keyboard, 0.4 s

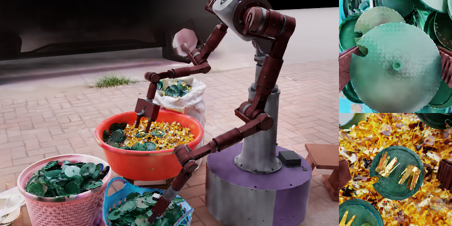R -157 846 2059, -26 94 -23, -63 1 78, 91. L -57 944 1363, -46 86 21, 41 0 91, 76. Camera 1284, 0 34 94, 100 0 0

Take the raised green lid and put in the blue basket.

R> a3 f4 w1 L> x13
